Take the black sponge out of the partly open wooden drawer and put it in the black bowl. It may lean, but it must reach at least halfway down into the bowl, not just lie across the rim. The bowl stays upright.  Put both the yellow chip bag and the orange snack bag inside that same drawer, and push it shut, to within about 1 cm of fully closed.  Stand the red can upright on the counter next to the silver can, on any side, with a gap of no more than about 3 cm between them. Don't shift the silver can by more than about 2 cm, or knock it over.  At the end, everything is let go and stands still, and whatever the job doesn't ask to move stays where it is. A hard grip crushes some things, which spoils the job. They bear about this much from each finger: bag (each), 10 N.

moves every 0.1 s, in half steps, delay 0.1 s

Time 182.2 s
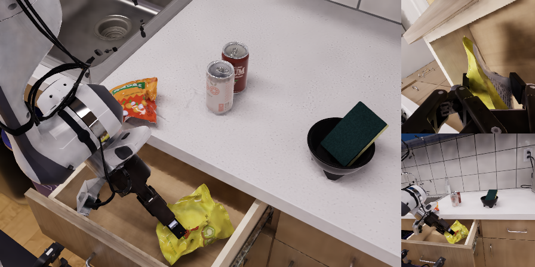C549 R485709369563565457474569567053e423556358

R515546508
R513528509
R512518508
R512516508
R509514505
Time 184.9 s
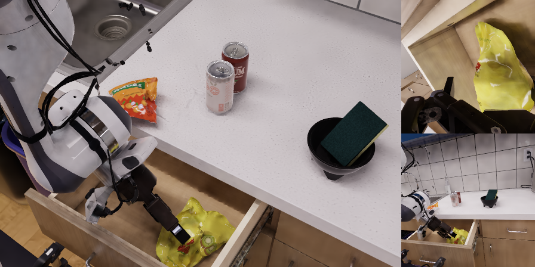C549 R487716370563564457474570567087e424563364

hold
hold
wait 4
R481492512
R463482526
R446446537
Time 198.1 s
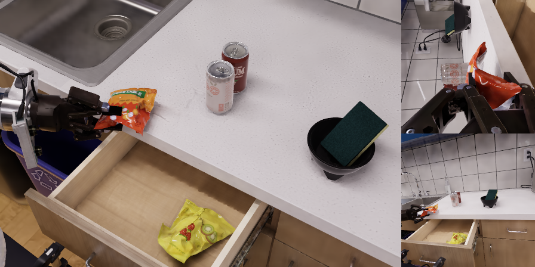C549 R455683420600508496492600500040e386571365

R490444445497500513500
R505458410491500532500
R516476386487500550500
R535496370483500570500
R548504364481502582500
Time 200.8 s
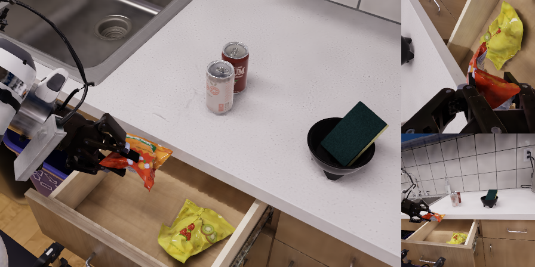C549 R463684389576564490435574485040e412540336

R526654489483504544500
R521638500486504531500
R516622506490502518500
R506604511493502505500
R501592514
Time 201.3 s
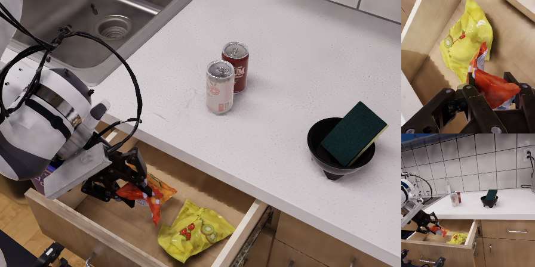C549 R466704386559579485420556481040e417547348

R501568514
R501548514
R501532514
R499522513
R499518513
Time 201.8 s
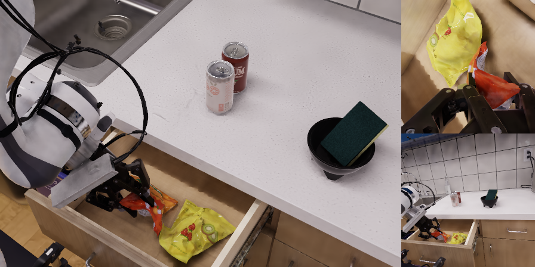C549 R467713386558580483419555480040e417554357

R498516509
R499512504
R501508501
hold
R504498498
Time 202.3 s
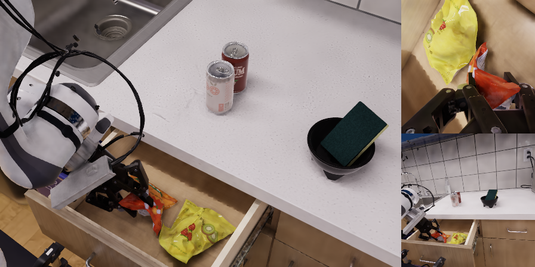C549 R466716387559579483419556481040e416557359

R504496498
R503496497
R503496497
R501496499
hold
hold
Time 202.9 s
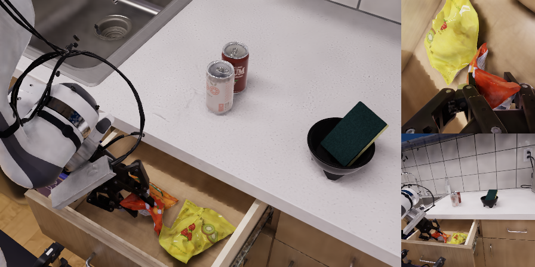C549 R466716387559579483420556481040e416557360

hold
hold
R499498499499500501540
R499498499499500501540
R500498500499500501540
R500498500499500501536
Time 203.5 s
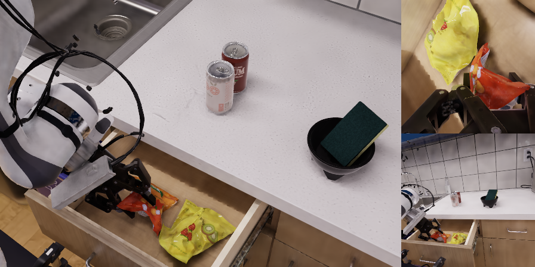C549 R466716387560578483420557480056e416557360

R500498500499500501527
R501498499499502501519
R500498497500502503510
hold
hold
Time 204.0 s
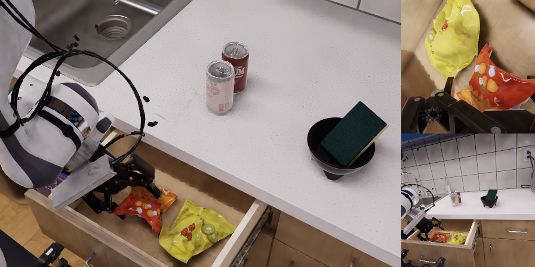C549 R467716387560578483420556480087e416557359

R496498499
R496498499
R496500499
R497500497
R497500497
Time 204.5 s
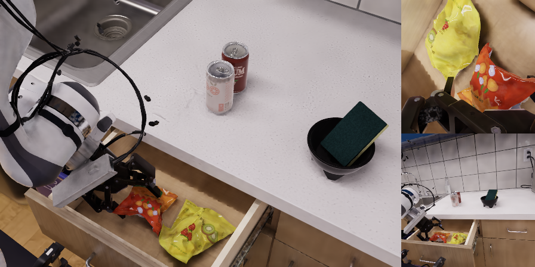C549 R467715388559579483419556481087e416556359

R497500497
R476492503
R454484510
R436448515
R430412518
R441368512
R451338504500500494500
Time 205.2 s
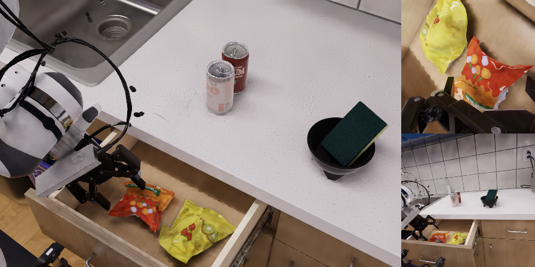C549 R458710391557580482418554482087e415552354

R437344484508514494500
R419362465518528495500
R386408445529546494500
R363446432536562492500
R352474425542570489500
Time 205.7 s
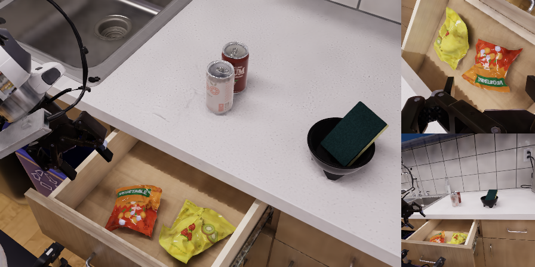C549 R443687389555581481417556499087e413538332

R351488427543574487500
R379492441538564488500
R405492453531554490500
R447492472521536492500
R477492487511522494500
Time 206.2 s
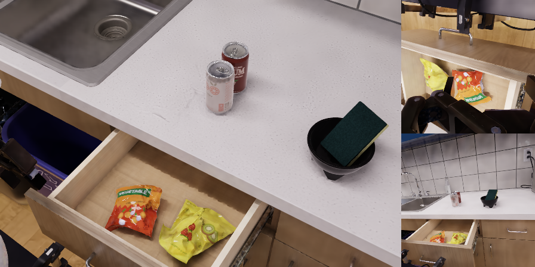C549 R418685378550584479427554542087e409535323

R494494495507512495500
R499496499504508496500
R500496497504506496500
R499496499502506494500
R500496500501504496500
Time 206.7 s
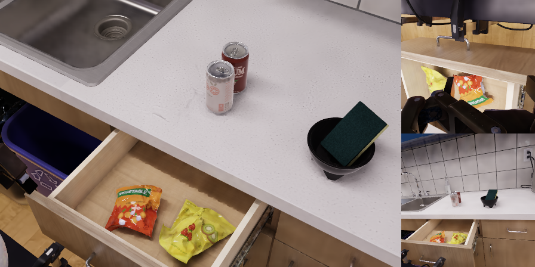C549 R416685376550584478430553548087e408535322

hold
hold
R499498504
R502500504
R502500504
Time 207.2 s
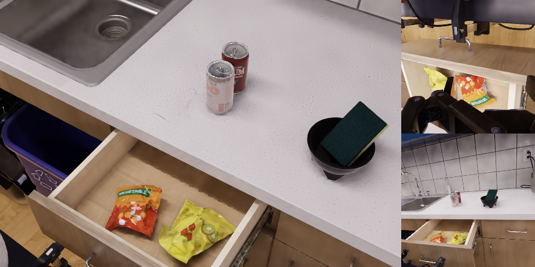C549 R416684376551583478432554549087e408535322

R502500504
hold
hold
hold
hold
R497522497500500500460
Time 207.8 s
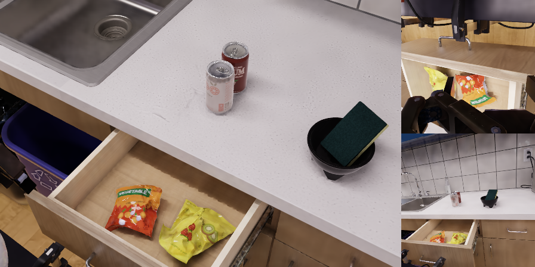C549 R416684376551583478432554550087e408535322

R495544493500500500460
R494568492500500500460
R492590491500500500460
R496604496501498501460
R497610500503498500460
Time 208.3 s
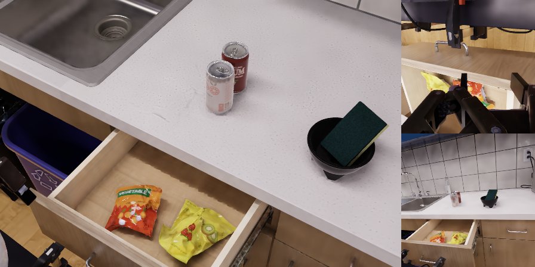C549 R416690374550583477432555550052e406537327

R501604508503498500460
R502596515501498501462
R507572525501498501471
R510550531501498501480
R514532536503498503489
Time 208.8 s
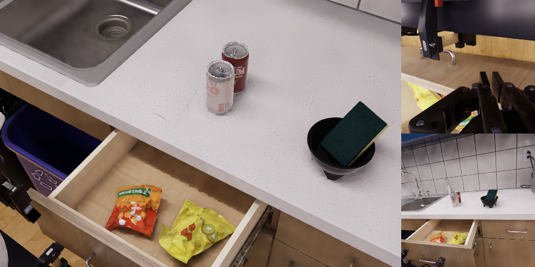C549 R416704375551583476433555549007e402543341

R514522536
R519522541508496499500
R525524547514496496500
R543532573526496486500
R557538596537498479500
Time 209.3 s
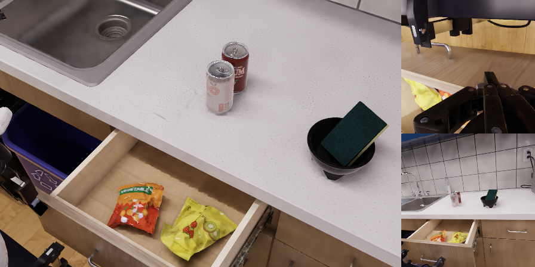C549 R419705380553582479434555551000e401546345

R568544616545498473500
R573550626551498470500
R574554630552498469500
R573556632552498469500
R572558630552498469500
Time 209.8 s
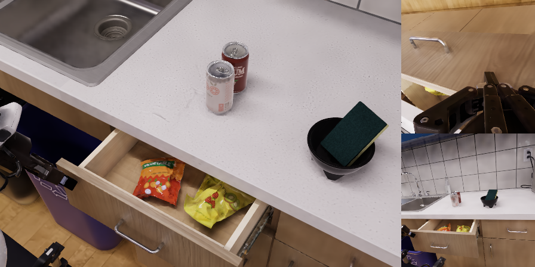C549 R431708398568573501445550567000e396553352

R572558630550496467500
R570556626549496466500
R568556622546496466500
R559552606538494472500
R551548590529494480500
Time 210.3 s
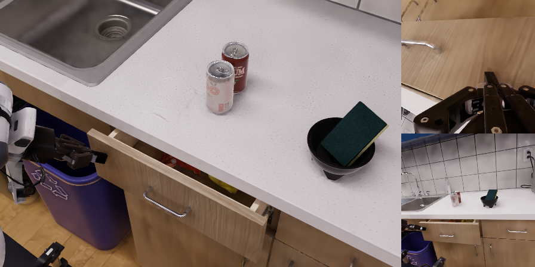C549 R444713419582554520456537582000e386568362

R541542571516494488500
R536534559509494492500
R531530549505494497500
R530528545504494498500
R523528531
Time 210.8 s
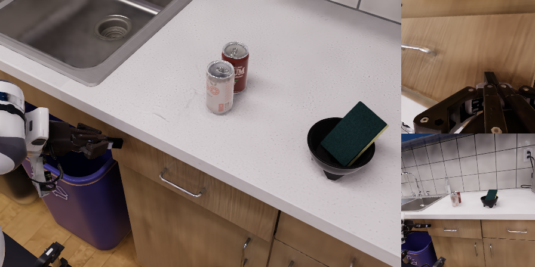C549 R450715431586543526459531586000e383579367

R517528520
R511528512497494503500
R510528509497494503500
R510526509497494503500
R510526509497496503500
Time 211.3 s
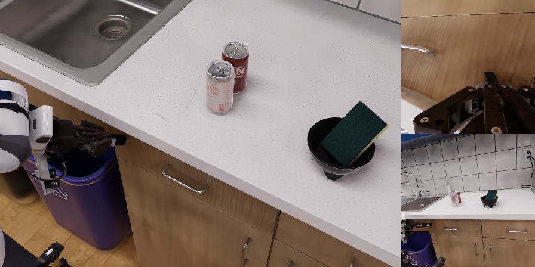C549 R452715433586542527458530586000e383580368

R510524509
R510522509
R510518509
R500500500500500500500
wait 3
R486492477493500505540
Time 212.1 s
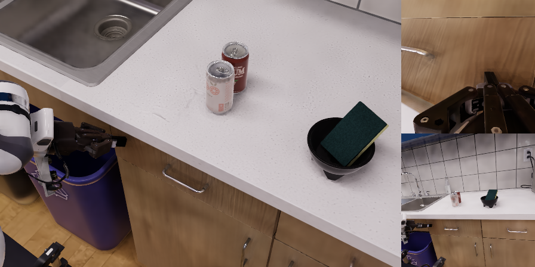C549 R452716433586542528457531585000e383581369

R472484456488500508540
R453460421476498518540
R432434389464496529540
R436390371455492545540
R445354363450490557540
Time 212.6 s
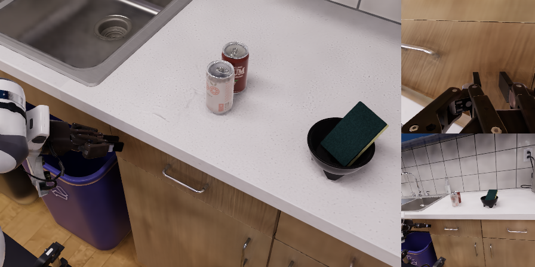C549 R448714429583548527453536581033e386574365

R462330365447488566540
R474324370449488570540
R473368388462490558532
R464398399472488547524
R455426406475488540515
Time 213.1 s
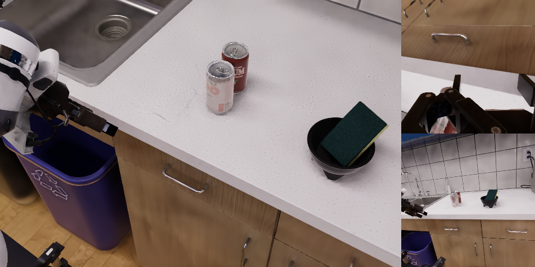C549 R448687418563576515438539568076e407544342

R450462421481492531507
R454484438487494523500
R459500447491496516500
R463510451491498513500
R465512455492498512500
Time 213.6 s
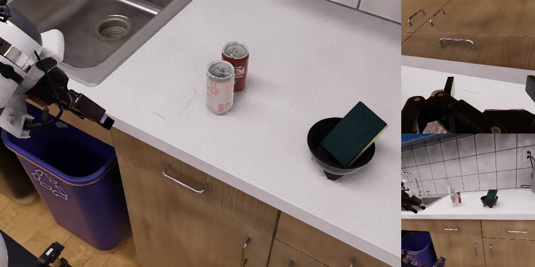C549 R447678413555583512431537563087e414537328

R465510458495498512500
R470506465496500510500
R477502474498500506500
R485498487
R493498496
